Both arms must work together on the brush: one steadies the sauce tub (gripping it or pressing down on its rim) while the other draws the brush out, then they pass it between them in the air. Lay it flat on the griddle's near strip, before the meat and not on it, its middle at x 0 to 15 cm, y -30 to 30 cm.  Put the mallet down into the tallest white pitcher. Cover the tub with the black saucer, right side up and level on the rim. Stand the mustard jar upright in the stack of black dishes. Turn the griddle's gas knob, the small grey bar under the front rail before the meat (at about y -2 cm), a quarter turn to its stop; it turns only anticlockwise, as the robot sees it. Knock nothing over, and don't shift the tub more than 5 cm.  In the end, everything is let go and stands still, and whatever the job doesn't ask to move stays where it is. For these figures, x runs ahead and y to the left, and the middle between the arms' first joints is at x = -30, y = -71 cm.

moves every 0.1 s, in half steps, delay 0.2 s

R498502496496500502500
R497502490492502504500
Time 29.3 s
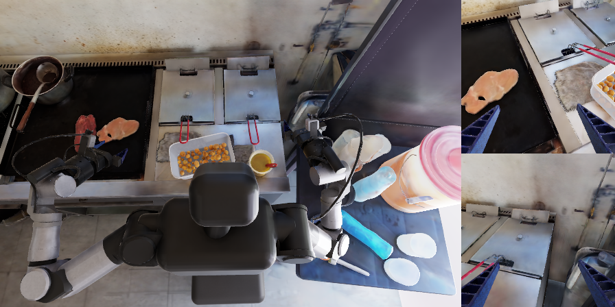C570 R565723372474525593596498527104e587736251 L381726342530557576594496466104e370691225

R495502480486502505489
R494502472479502509489
R490502465473504511486
R488504461469504512492
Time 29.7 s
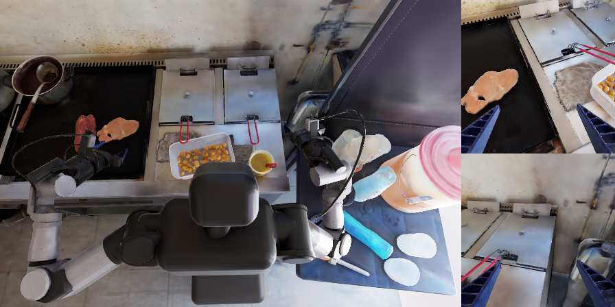C570 R565724369474532591597505526097e589734252 L381726342530557576594496466104e370691225

R488504457467502512489
R492504458467504512492
R490502459469504512488
R490504459469504512492
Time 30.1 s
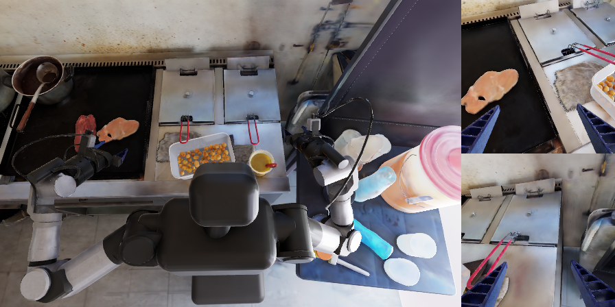C570 R562726360472550582596520520082e595728256 L381726342530557576594496466104e370691225

R492506460467504514489
R492506460467504514492
R492506460467506514488
R492506458467506514492
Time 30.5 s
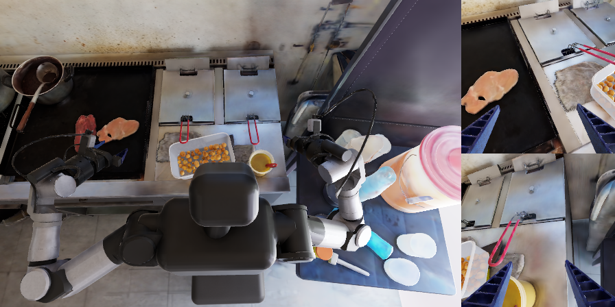C570 R559728351468565569593534511068e601720261 L381726342530557576594496466104e370691225

R492506458467504512489e528444500
R492506460467504512492e530438494
R492512458465506514488
R490512457465506516492
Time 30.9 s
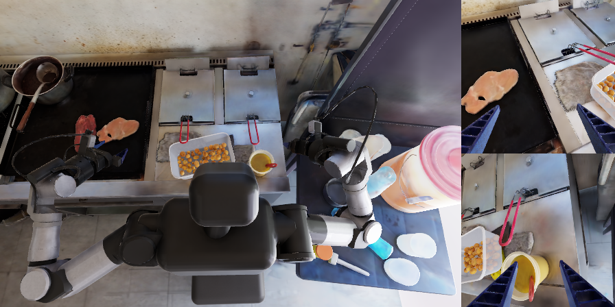C570 R557729342463576553589545498054e605712263 L381726342530557576594496466104e370691225

R490510457465504514489e516456497
R492508462467504512492e516450493
R497508476480504507495
R495510482481504509493
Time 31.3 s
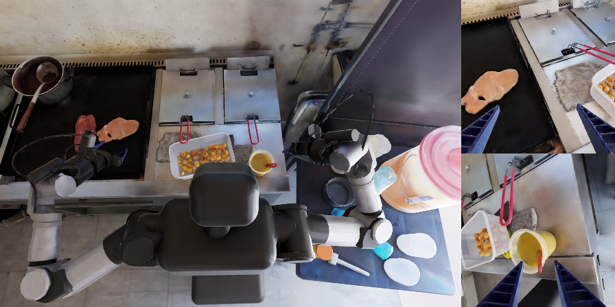C570 R554731333455583534584552484040e608704263 L381726342530557576594496466104e370691225

R491512481477504511494
R493512484477502509500e508466502
R493510490482502507500e508464502
R494514494484502505500
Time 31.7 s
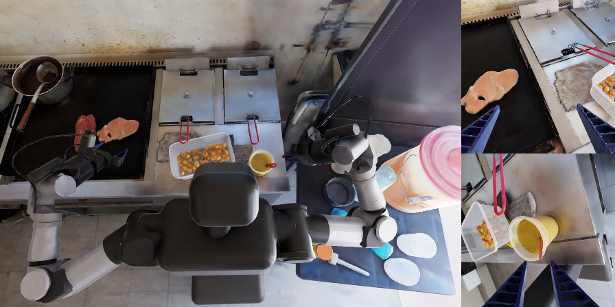C570 R553733329450584522580555474033e609700263 L381726342530557576594496466104e370691225

R492514494486502505500
R494508498490502505500
R494508500492502504500
R494508502492502504500e502482508
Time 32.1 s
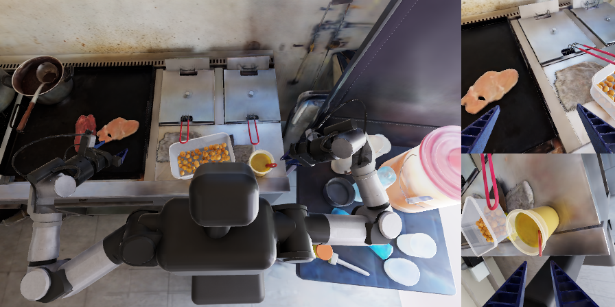C570 R551735327447584514577554467033e610695264 L381726342530557576594496466104e370691225

R496504502494502504500e502484504
hold
hold
hold
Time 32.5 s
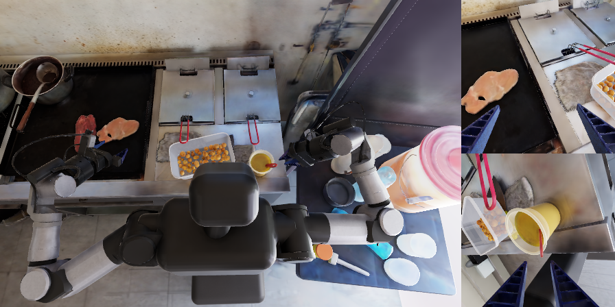C570 R550736327445583510575555463033e611693265 L381726342530557576594496466104e370691225

hold
L502500500e500502500
L508504504500502496500e500508504
L516508509502502494500e498518508
L523512513503504490500e499528512
L537514520503506488500e497536518
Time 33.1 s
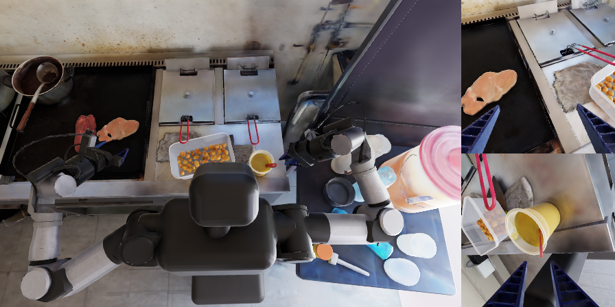C570 R550736327445583510575555463033e611693265 L382727343531557576594495466104e370693226

L547516525503508484500e499542526
L559516529505510482500e498548532
L572516534505512480500e500554538
L586516537505516480500e501556548
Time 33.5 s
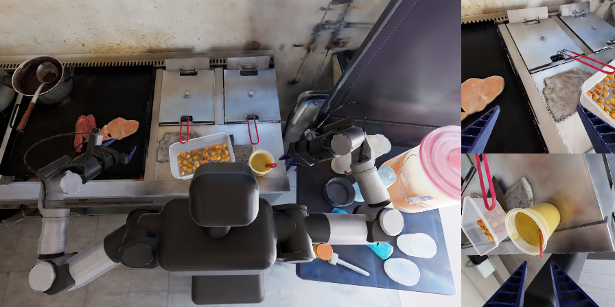C570 R550736327445583510575555463033e611693265 L390730347540552576591487461104e370700230

L600512539505520480500e503558558
L616508540505524480500e506556568
L632502537505528480500e510554577
L644496532505532482500e515550585
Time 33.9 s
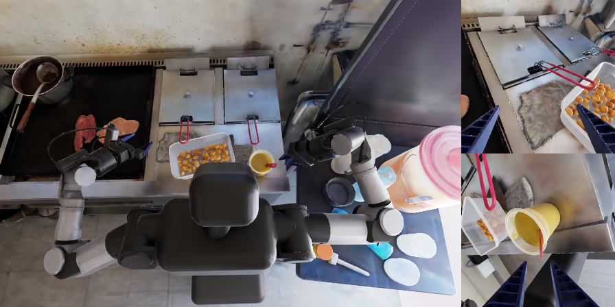C570 R550736327445583510575555463033e611693265 L409733354555542572583477450104e371711240

L655490526505536484500e519544593
L665484517505538486500e523536599
L672482503507540490500e528526604
L675478489506544494500e532516606
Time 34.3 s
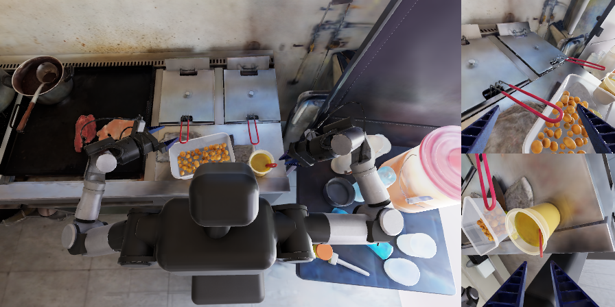C570 R550736327445583510575555463033e611693265 L439732360575532558566469431104e374720258

L671478477508544500500e538506608
L666480463510546505500e542496606
L659484448510546507500e547486603
L645490440511544511500e549476599
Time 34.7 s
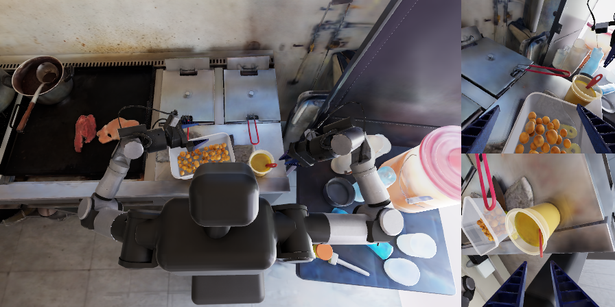C570 R550736327445583510575555463033e611693265 L474728357590528534541472413104e381723279

L630498433511544515500e549468593
L614506430513542519500e551460587
L596516429515538521500e550456577
L580522430515536523500e548452567
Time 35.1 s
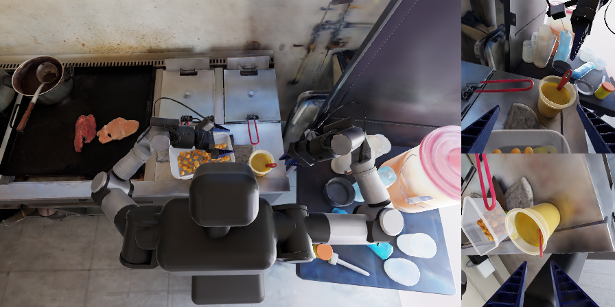C570 R550736327445583510575555463033e611693265 L502727345594534507514481403104e390719298

L561528437515532523500e547450559
L547530446515528523500e543452548
L534532456515524523500e540454540
L526530463513520521500e536458534
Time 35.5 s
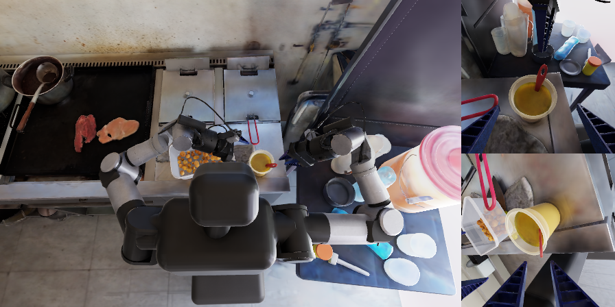C570 R550736327445583510575555463033e611693265 L517731331587549489492491401104e400709311

L515530473511516517500e529464526
L509526480509512515500e523470517
L505518488507508510500e517478513
L502510492506506506500e510486507
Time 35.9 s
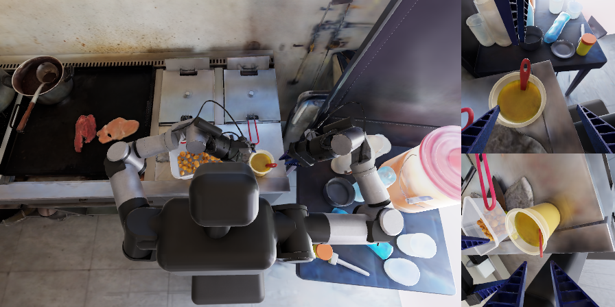C570 R550736327445583510575555463033e611693265 L522737324577561482479498402104e407702317

L500504498e504494502
hold
hold
hold
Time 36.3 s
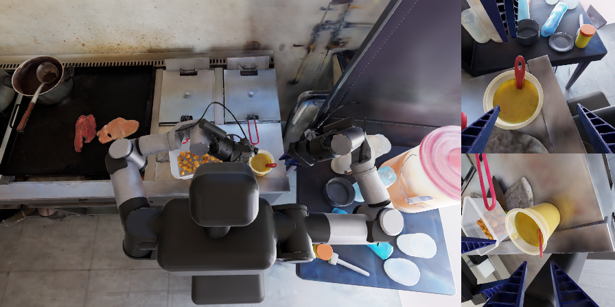C570 R550736327445583510575555463033e611693265 L523739323574564482476500403104e409699319

hold
R496506498 L504508500500500500478
R492512496 L508516498500500500478
R484524491 L512532495500498500460
R481530489500502502500 L516542495498498500463
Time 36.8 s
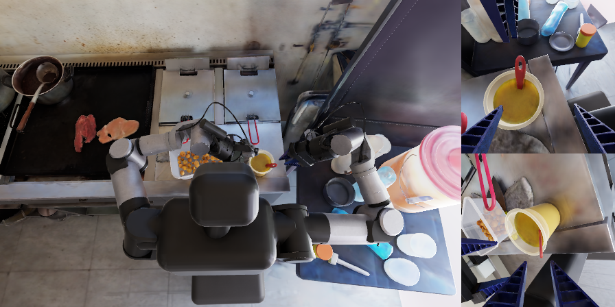C570 R550737327445583511575555463033e611694265 L523740323574564482476500403089e409699319

R486520491 L510530493498500500475
R486516495 L510526497500500500482
R484518499 L512526497500500500488
R484520499 L512528495498500500493
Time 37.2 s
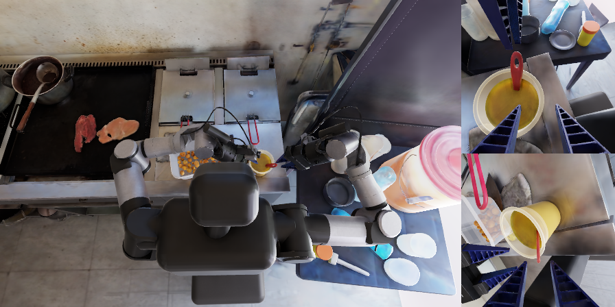C570 R547742326445583511574555462033e610696264 L526746322574564482476500403045e411703319

R490510499 L508516498
R490508499 L508514498
R490510501 L510514499
R490512501 L508514496
